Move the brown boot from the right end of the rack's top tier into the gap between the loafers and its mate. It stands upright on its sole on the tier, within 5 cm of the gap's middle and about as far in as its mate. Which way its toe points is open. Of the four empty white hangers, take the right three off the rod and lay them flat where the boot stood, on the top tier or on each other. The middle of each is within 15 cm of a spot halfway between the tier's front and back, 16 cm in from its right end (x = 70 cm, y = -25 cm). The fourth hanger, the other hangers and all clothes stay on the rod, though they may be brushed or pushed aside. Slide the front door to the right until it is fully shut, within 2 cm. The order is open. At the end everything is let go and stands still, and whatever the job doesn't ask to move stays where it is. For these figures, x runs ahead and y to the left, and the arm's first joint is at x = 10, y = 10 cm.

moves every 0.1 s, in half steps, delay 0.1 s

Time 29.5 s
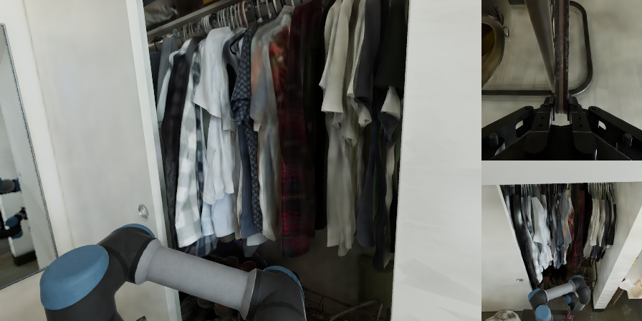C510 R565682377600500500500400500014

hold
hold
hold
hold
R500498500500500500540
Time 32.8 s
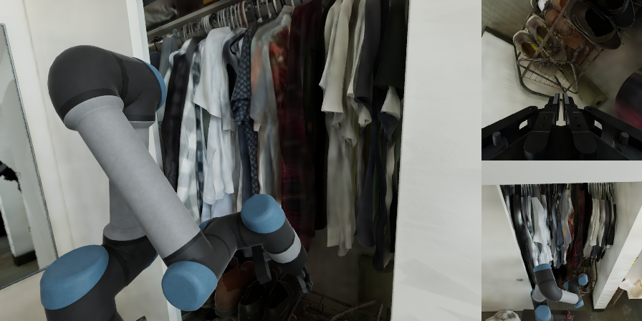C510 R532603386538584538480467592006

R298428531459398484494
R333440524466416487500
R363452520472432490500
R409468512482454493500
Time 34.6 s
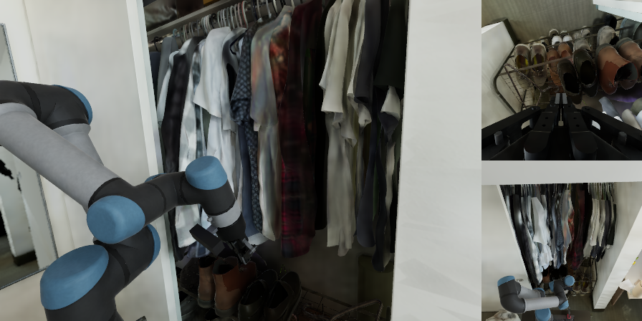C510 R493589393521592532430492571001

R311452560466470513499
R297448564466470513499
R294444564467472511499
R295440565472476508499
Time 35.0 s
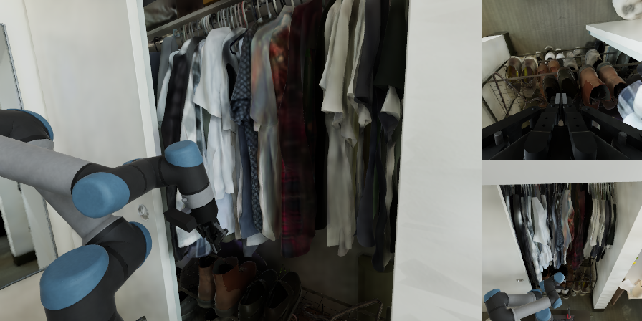C510 R473585400514597522423496564001

R297438567479480506499
R301434568485486503499
R304432570492490501499
R310428576501494496499
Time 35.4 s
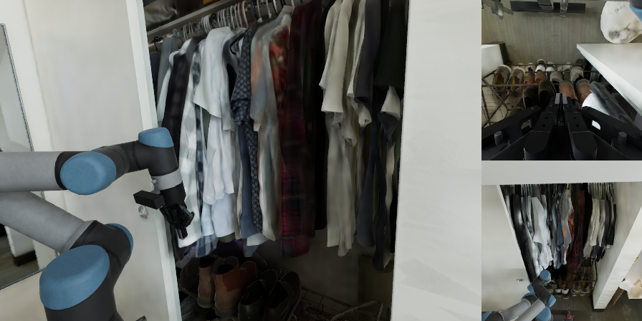C510 R448578409509599514418499558001

R315426582509498492499
R329420594524500481499
R342416607538500474499
R369422602542500472499
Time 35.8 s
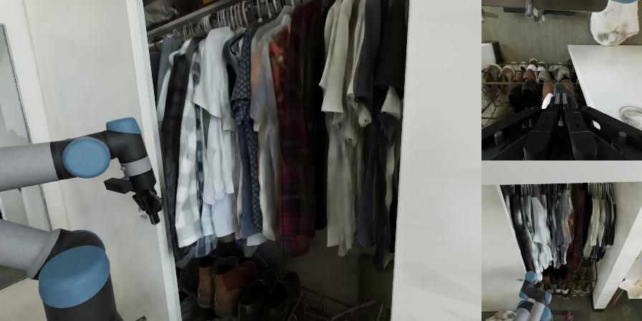C510 R427569419514597519418501557001

R392430594543500474499
R425448567532500480499
R451466545523500488499
R474482525512500495499
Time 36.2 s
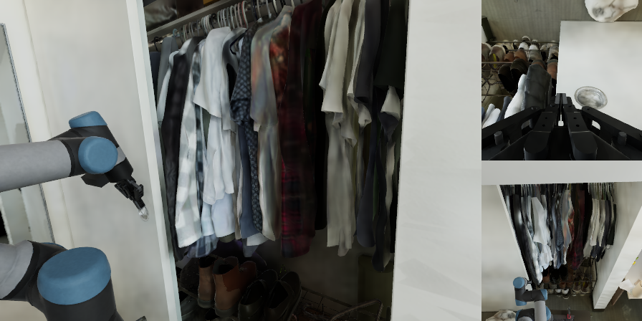C510 R415562429524591534418501557001

R487492512507500498499
R495498506
R497500503
hold
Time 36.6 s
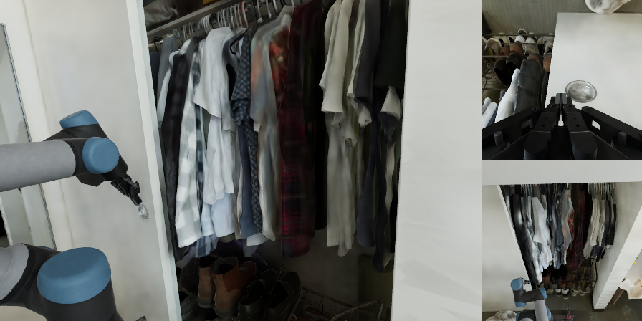C510 R413560431525590537417500557001

hold
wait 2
R494520510496500502499
R488540521495500503499
R479570537490500505499
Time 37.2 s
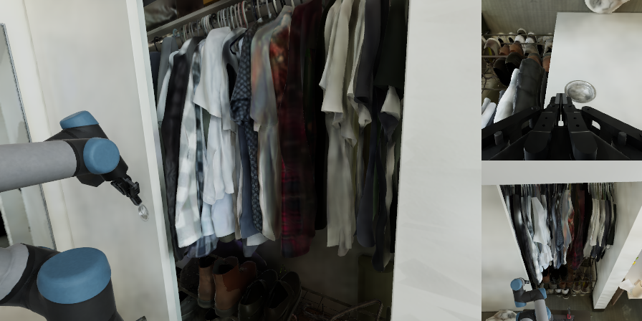C510 R413562431525590536418500557001

R471592549489500507499
R479590550489500507499
R487580547492500506499
R498562540495500503499
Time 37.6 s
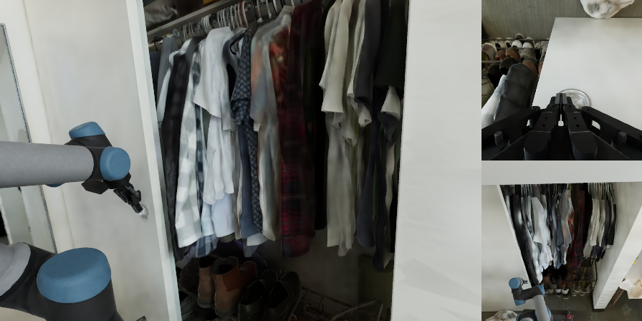C510 R410572437522592532418500557001

R506546534
R510530522
R512518510
R512508502
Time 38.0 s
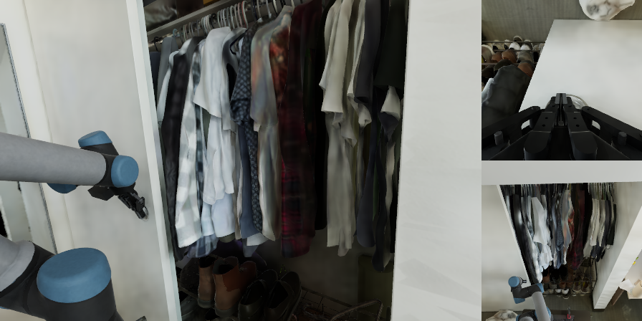C510 R411577441521593531418500557001

R513504498
R514500493
R515500492
R517498489
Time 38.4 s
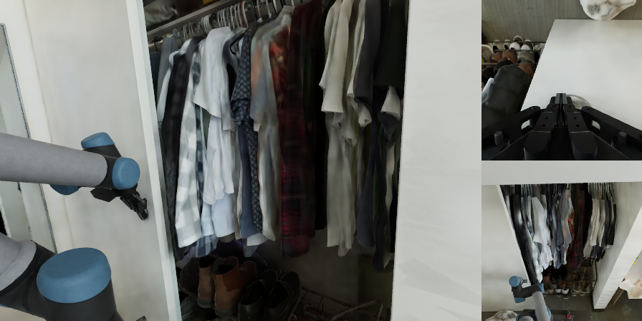C510 R413578440521593531418500557001

R521498484
R529498478
R536498473
R547498466
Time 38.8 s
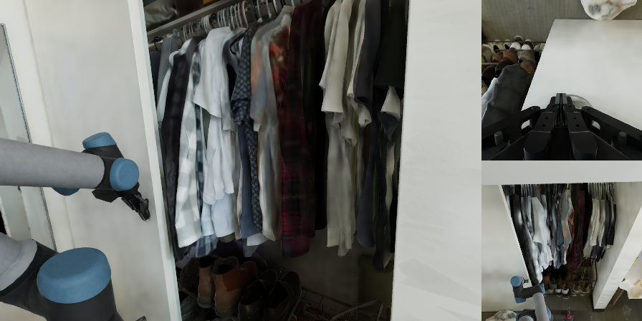C510 R415578439521593531417500556001

R554500461
R564500455
R572500449
R582500441
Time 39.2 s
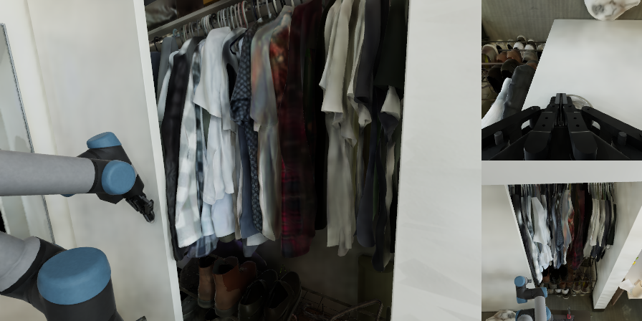C510 R422577434521593531417500556001

R588500436
R598500428
R603500425
R608500421
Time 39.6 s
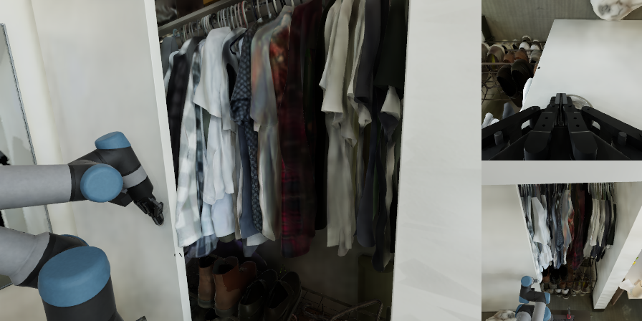C510 R432577426521593531417500556001

R612500420
R614500418
R615500417
R615500417
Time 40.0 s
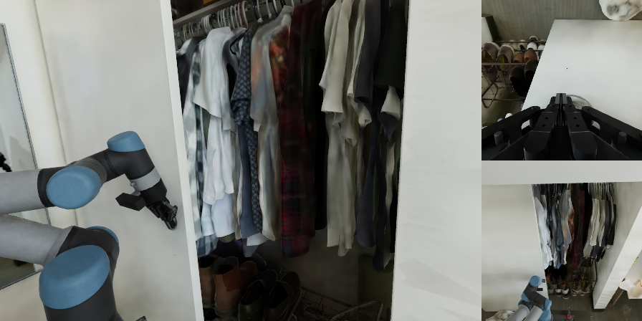C510 R446578417521593531417500556001

R615498417
R615498417
R615498417
R618498416
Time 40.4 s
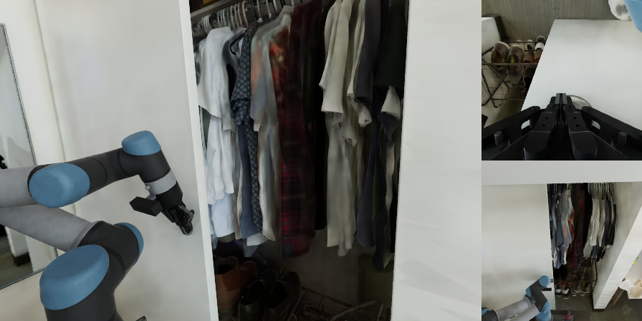C510 R460578407521593531417500556001

R618498416
R618498416
R618498416
R618498416
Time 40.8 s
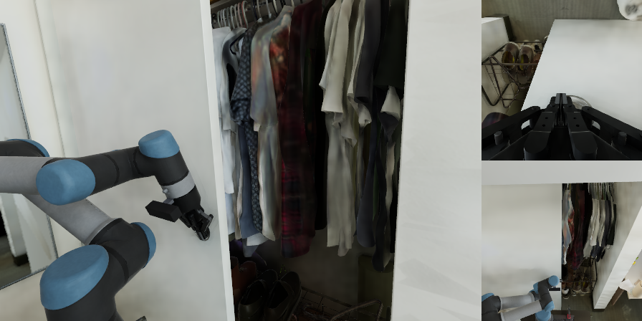C510 R474578398521593531418500557001

R618498416
R619498415
R619498415
R619498415
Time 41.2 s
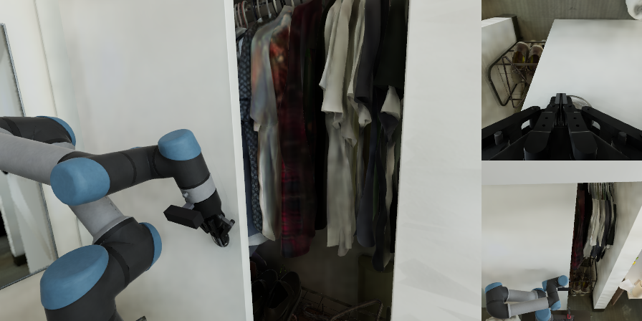C510 R488578388521593531418500557001

R619498415
R619498415
R619498415
R619500415
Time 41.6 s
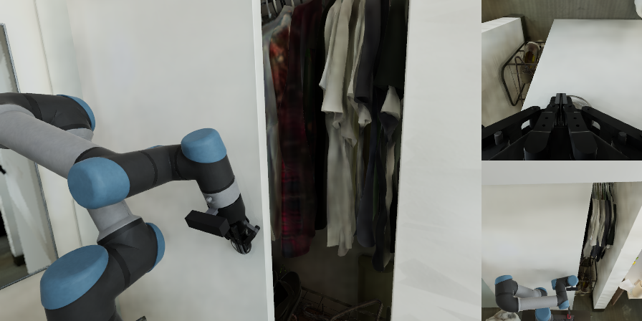C510 R502577379521593531417500556001

R621500416
R621500416
R621500416
R621500416
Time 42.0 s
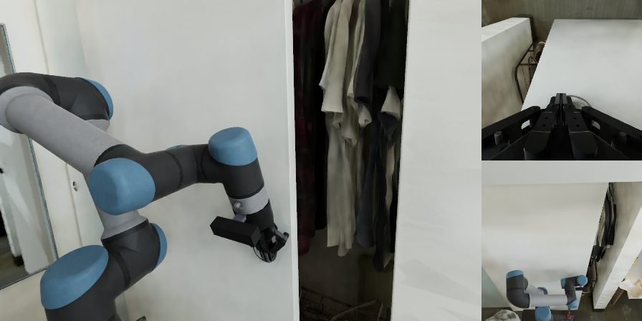C510 R517578368521593531418500557001

R621498416
R619498418
R618498416
R614500421
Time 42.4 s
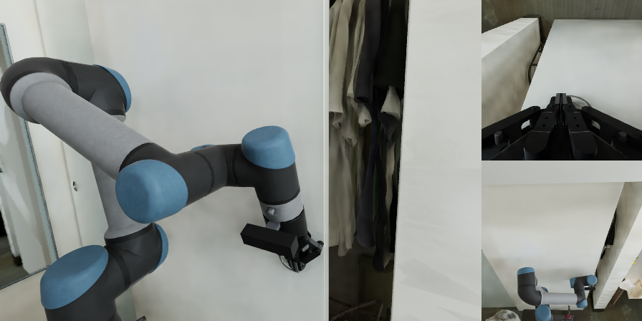C510 R530578359521593531418500557001

R607500426
R596500432
R587500440
R571498450
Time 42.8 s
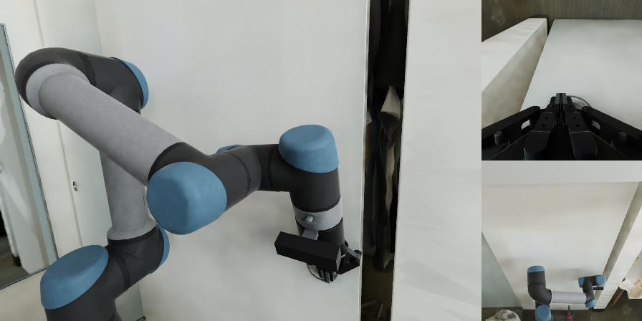C510 R542578351521593531418500557001

R560498459
R543498471
R531498479
R519498487
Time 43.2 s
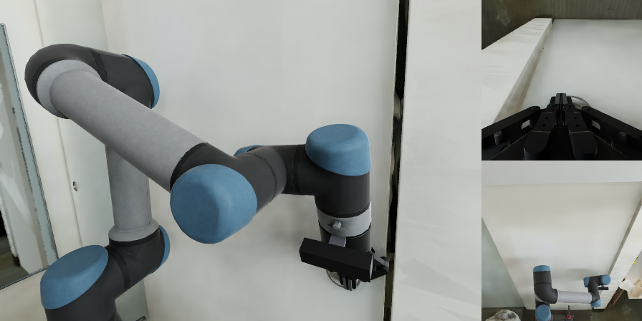C510 R548578347521593531418500557001

R512498492
R507498495
R505498497
R503498497
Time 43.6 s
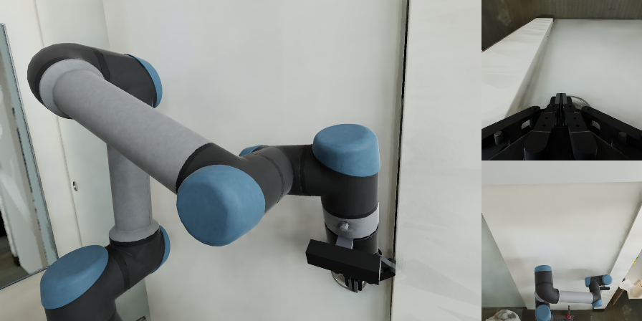C510 R550578346521593531418500557001

R503498497
R503498497
R503498497
R503498497
R503498497
R503498497
R503498497
R503498497
R503498497
R489494485
R477490475
R449472467500500500531
R426456466500500500531
R409440468500500500540
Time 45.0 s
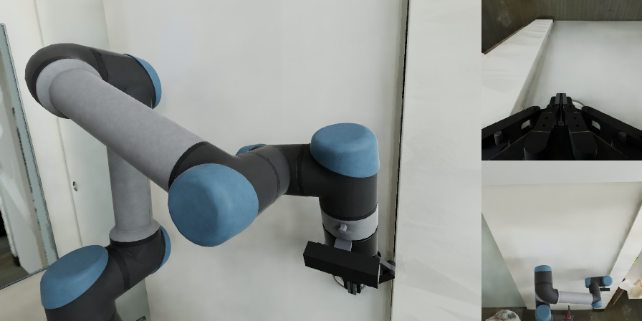C510 R546576343521593531418500557002

R398430472500500500540
R404432477500500500540
R413438482500500500540
R437454488500500500540
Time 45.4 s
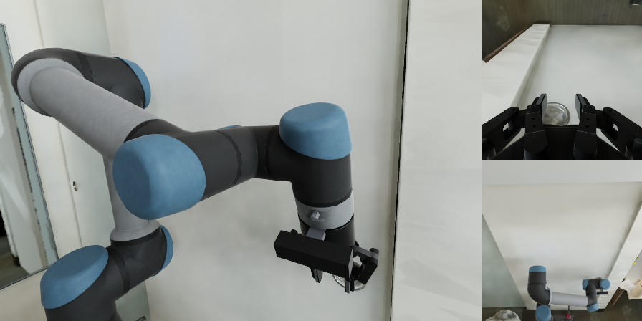C510 R535569340521593531418500557042

R460470492498500499540
R477482496498500499530
R487488497498500499517
R493492499500500500505
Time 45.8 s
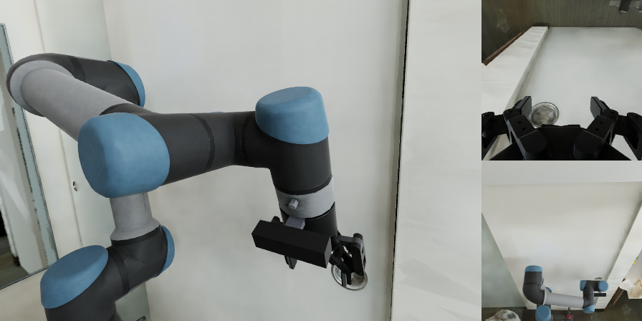C510 R530566339521593531418500557082

R496494499
R497496500
hold
hold
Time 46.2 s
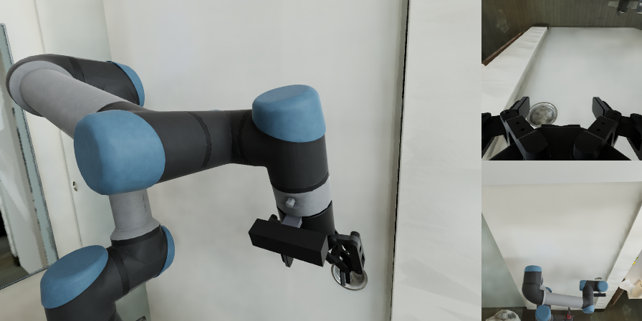C510 R529565339521593531418499557085

hold
hold
hold
hold
